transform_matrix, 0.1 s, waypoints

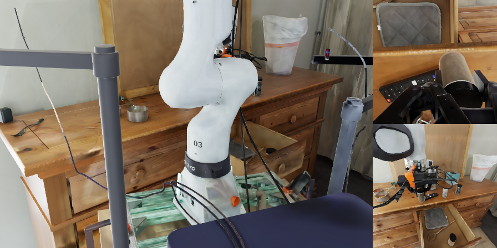R 497 -220 100, 16 4 -99, -29 96 -1, 43. Camera -741 288 506, 88 -27 -38, -29 -96 0
matrix: -0.944 -0.289 0.157 0.497 -0.287 0.957 0.037 -0.220 -0.161 -0.010 -0.987 0.100; gripper: 0.043

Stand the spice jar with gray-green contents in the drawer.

matrix: -0.948 -0.269 0.168 0.429 -0.265 0.963 0.045 -0.273 -0.174 -0.002 -0.985 0.060; gripper: 0.002
